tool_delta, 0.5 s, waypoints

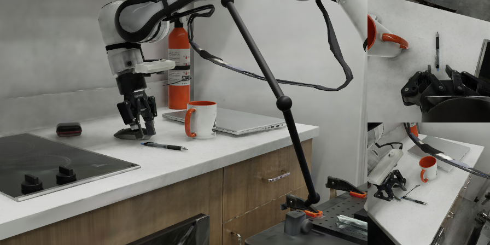R -101 283 1271, 27 95 -16, -49 -1 -87, 49. Camera 316, 0 20 98, 100 0 0

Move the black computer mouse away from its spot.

R443445442506468469534
